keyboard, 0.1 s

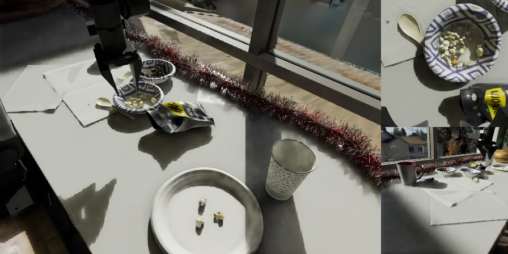R -145 349 518, 6 100 5, 92 -7 40, 45. Camera 476, 2 67 74, 100 -3 0

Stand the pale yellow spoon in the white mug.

> a6 f1 w6 k1 q2
